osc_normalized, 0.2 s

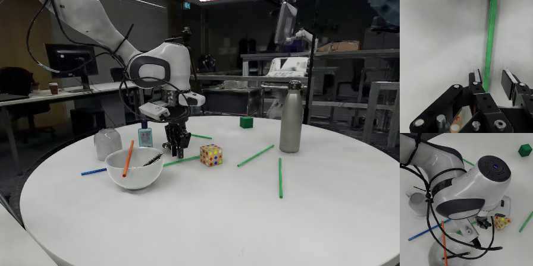R 597 -21 30, -1 2 -100, 31 95 1, 33. Camera 54 -564 326, 74 61 -28, 63 -78 -2

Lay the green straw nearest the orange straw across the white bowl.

[-0.001, -0.001, -0.022, 0.000, 0.000, 0.000, 0.24]
